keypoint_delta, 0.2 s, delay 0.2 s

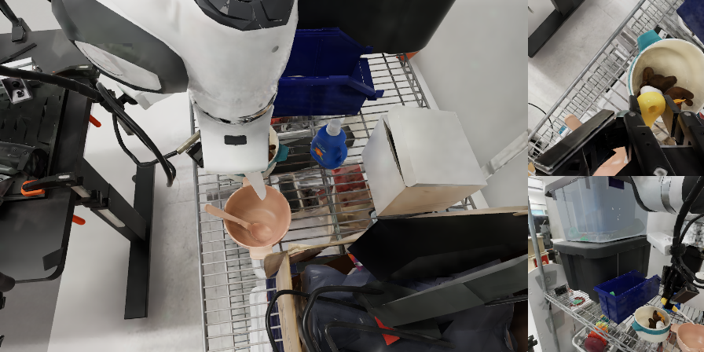R -58 455 288, -13 96 26, 66 -11 74, 26. Camera 611, 0 89 45, 100 0 0

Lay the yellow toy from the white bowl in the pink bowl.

R506519482524503489490512451
